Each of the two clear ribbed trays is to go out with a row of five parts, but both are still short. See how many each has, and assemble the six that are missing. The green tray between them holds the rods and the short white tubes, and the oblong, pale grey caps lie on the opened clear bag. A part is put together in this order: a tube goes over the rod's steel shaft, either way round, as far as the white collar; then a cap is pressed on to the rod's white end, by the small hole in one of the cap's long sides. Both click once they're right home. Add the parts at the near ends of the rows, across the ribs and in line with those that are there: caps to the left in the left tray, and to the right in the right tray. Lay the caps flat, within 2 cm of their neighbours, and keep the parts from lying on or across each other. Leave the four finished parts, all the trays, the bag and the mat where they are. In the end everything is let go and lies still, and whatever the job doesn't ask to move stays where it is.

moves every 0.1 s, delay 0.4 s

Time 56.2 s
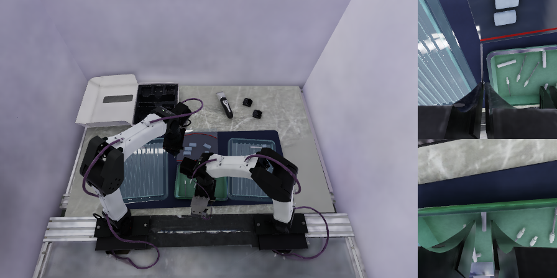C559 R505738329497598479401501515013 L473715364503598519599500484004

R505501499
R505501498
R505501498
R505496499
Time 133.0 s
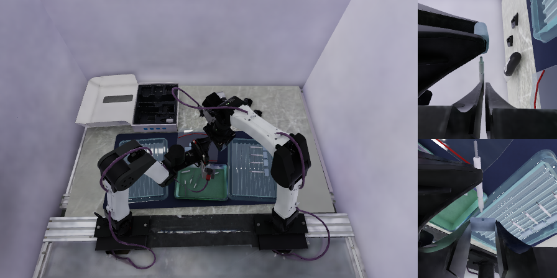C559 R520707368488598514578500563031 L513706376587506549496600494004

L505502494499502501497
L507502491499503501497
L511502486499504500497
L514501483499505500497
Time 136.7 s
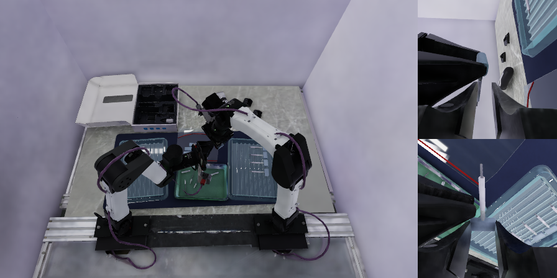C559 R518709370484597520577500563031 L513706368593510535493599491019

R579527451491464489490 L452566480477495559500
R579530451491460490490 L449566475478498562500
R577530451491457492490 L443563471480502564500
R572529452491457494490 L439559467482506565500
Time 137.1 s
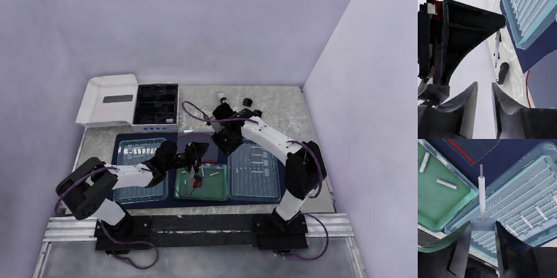C559 R533714362485597517567497574031 L507703361589533530471594483019

R567528452491458496490 L436557467483509565500
R551522457491464497490 L434556467484512564500
R538517460490470498490 L433548468486514562500
R520509466490478499490 L438535477491513552500
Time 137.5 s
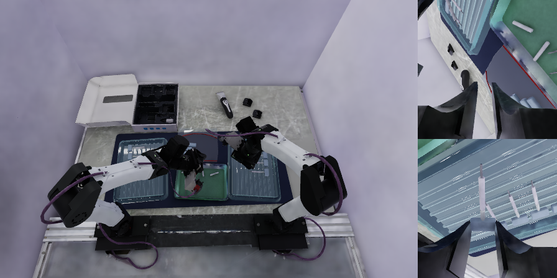C559 R555724353487598512540494592031 L503713352568572512433568471019

R511505467489485499490 L444524485495512542500
R507502467488491499490 L451513495500508531500
R506502465487494499490 L459506503503505523500
R506503464486497499490 L466503508505503518500
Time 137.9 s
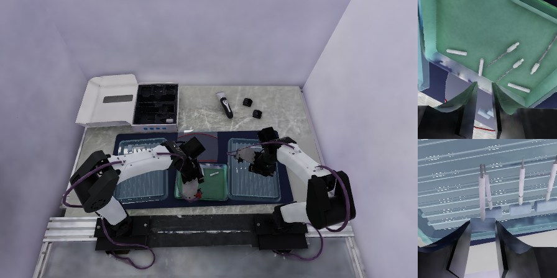C559 R568730350486598510514492599031 L496727341529595488407525474019

R506503463486498499490 L471502511505502515500
R507502464486499498490 L473502512506502514500
R507502466486500498490 L474502512506502513500
R506502469487500498490 L476503511506502513500
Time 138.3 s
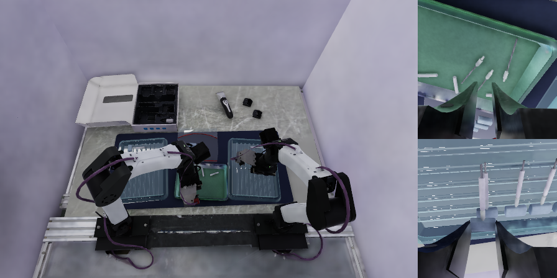C559 R568730351484598511507490599031 L491729337514597482403510479019

R506503473488500498490 L480502510505501511500
R505502477490500498490 L485501510505500508500
R504501483492500498490 L490500509504500505500
R503500488494500498490 L494499507503500503500
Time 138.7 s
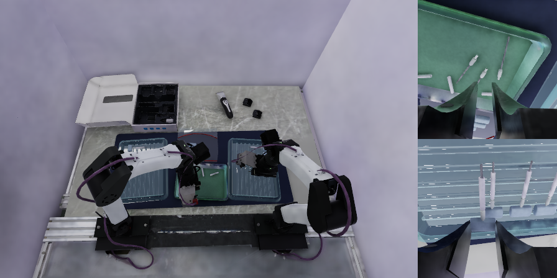C559 R568730348484598508506493600031 L488730337509598482402506481019

R502500493497500499490 L498499504
R501500497
hold
hold
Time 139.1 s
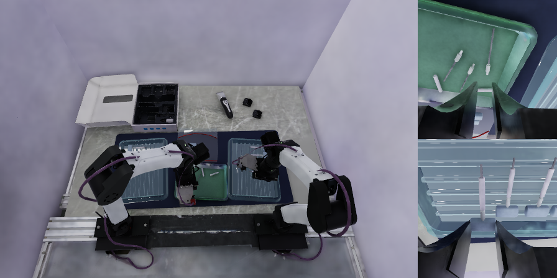C559 R569730343485599501506500600031 L485730339502599485402499482019

hold
hold
hold
hold
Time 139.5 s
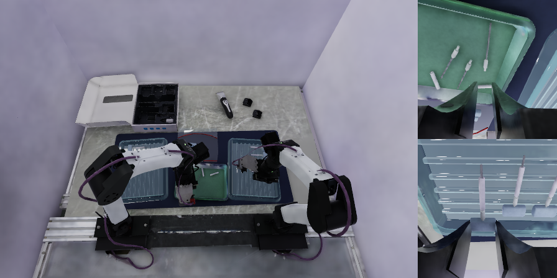C559 R569730342485599499506502600031 L484730340501599486402498482019

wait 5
R500506500 L499506496500499499495
R501512499 L497512494500498499495
R501514499 L496516493
R501514502 L493519492
R500511505 L495516494
R500511504 L498514496
R500510503 L498514496
R500509503 L498515496
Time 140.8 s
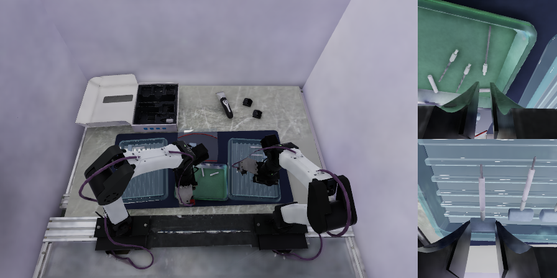C559 R570733340486599499506502600031 L483733339501599486402499481015

R500507503 L496514495
R500505502 L496513495
R501504502 L497510496
R501503501 L497509496
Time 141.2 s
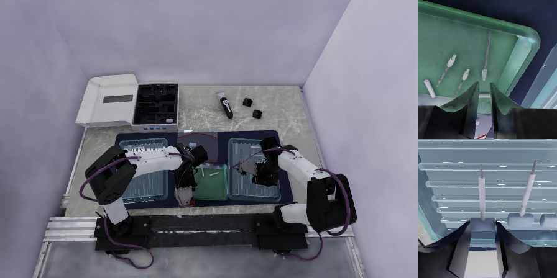C559 R570736341485599500506501600031 L484735339503599487402500481015

R501503501 L496508495
R501503500 L496506495
R501503500 L496506495
L496506495
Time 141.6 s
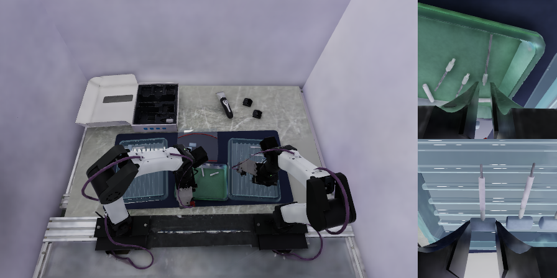C559 R570736341485599500506501600031 L484737339503599487402500481015

L496505495
L497503496
L499501498
L500501498
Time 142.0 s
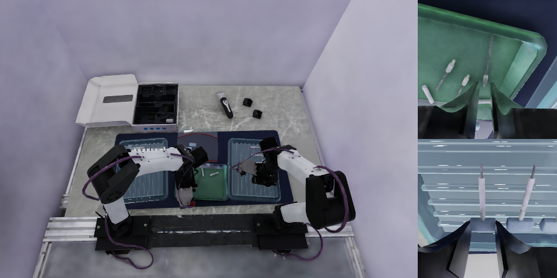C559 R570737341485599499506502600031 L484737339503599487402500480015

L499501498
L499501498
R500500500499501500514 L499501498500501500485
R500500500499501500508 L499501498500501500485
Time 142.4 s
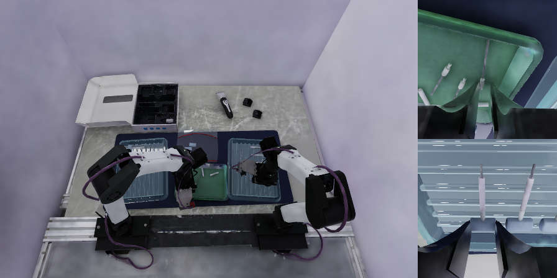C559 R570737341485599499506501600031 L483738339502599487402499479015

R500500500500501500508 L501501498500501499492
L502501499
R499498501 L502501499
R499498501 L502501499
R500498501 L502501498
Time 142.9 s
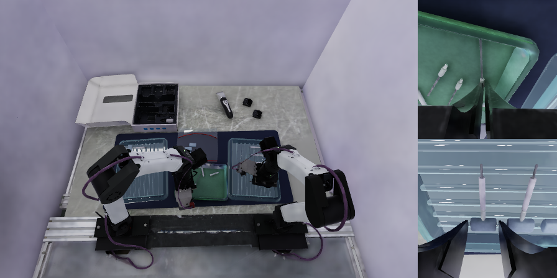C559 R570738341486599498506502600039 L482738338501599487402498479004

R500495501 L502501498
R500491501 L501501498
R499483501 L501495498
R499476502 L501490498
R499478502 L499475501500498499497
R499483503 L497460504500494499497
R491481502499498500500 L486443513501478500497
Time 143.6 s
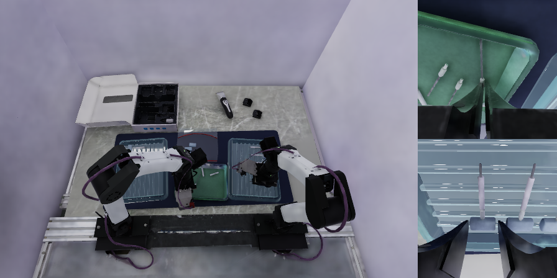C559 R570737341485599500506501600039 L482738338501599487402498479004

R482475502498497500500 L477431524503463500497
R460468509500492501500 L461428532503446502497
R443468510500489501500 L449429534502436504497
R431475509498487501500 L443431533501431505497
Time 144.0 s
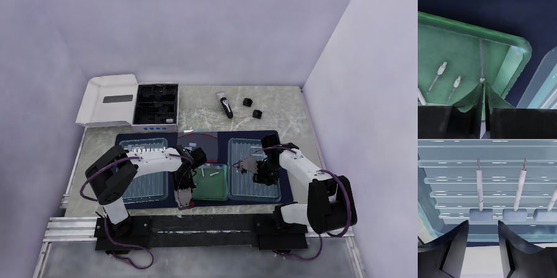C559 R570732341485599500506501600039 L482733338502599486403498475004

R426482510497488501500 L441431532501428505497
R425497511497489501500 L441432530501429505497
R424508512497489502500 L443433528501430504497
R425519512498489503500 L453448519499444504497
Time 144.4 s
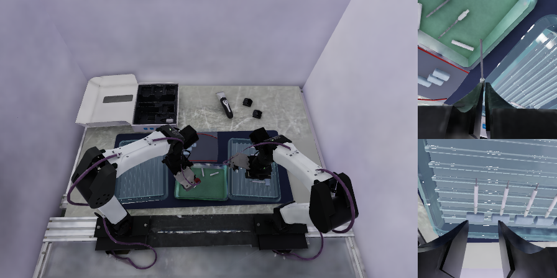C559 R554723346484599500491498600039 L472713350509599492431501427004

R424524515499488504500 L462463511497456505497
R435520515501490506500 L475480501496473505497
R446515514501492507500 L484487498498485505497
R465506509501496507500 L489491498500492504497
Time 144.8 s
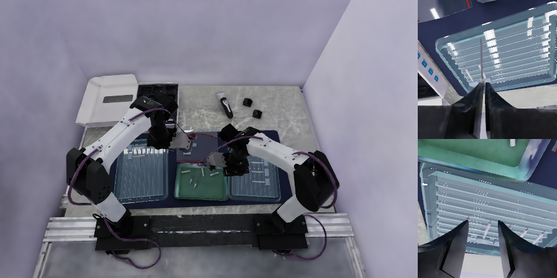C559 R533724348487599493476504597039 L457694363513599503493504400004

R477500506501498506500 L491491501501496503497
R484499504501499505500 L492491503502497502497
R487499503500499504500 L493491504503498502497
R487499503500499504500 L494492504503498502497
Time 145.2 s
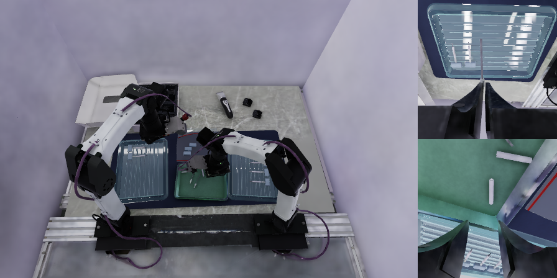C559 R518731351487599491467504594039 L453691362510599500514498401004

R487499503500499504500 L495494503
R489499502500499504500 L497497502
R492501500 L498498501
R496501499
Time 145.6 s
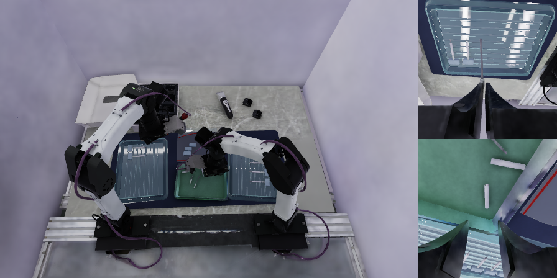C559 R517730351486599492467503594039 L452690362509600501516500401004

R498501500
hold
hold
hold
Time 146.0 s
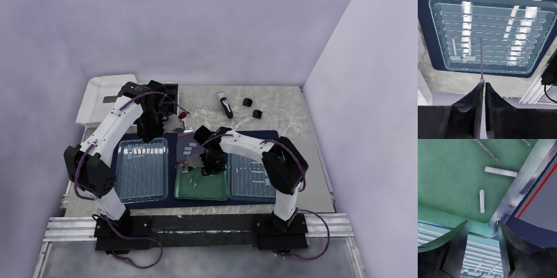C559 R514730352482598492467502594039 L451689363507600502517501401004

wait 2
R501507498500500499478
R501515495500501499478
R501520495500501499484
R503525493
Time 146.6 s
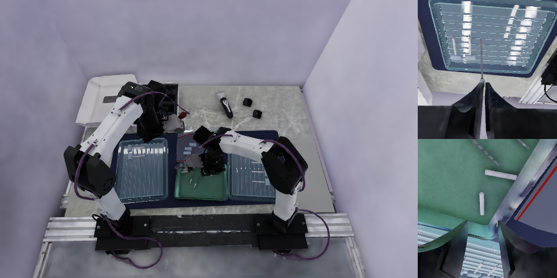C559 R514730351482598491467502594039 L451689363507600502517501401004

R506525493
R506522495
R506516495
R506511495
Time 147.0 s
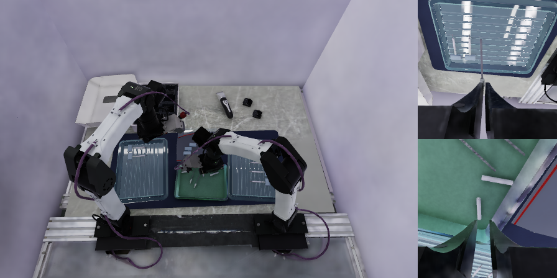C559 R513733352481598492466501594017 L451689363507600502517501401004

R508509494
R508508494
R509508493499501497500
R509508493499501497500
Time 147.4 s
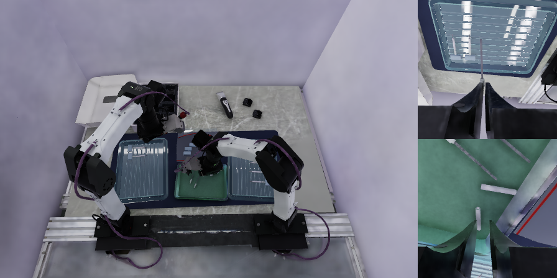C559 R512737352480598493466500594017 L451689363507600502517501401004

R509507493499500497500
R505503497
R504501499
R504501499
